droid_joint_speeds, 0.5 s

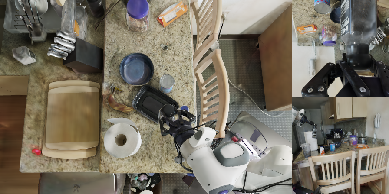R joints 14 -31 7 -134 -55 136 81, 533 98 359, 78 -37 -52, 47 88 9, 45. Camera 502 263 1253, 14 -17 -98, -79 -61 -1

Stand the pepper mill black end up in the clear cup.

[0.11, -0.32, 0.13, -0.24, 0.06, -0.17, -0.01, 0.65]
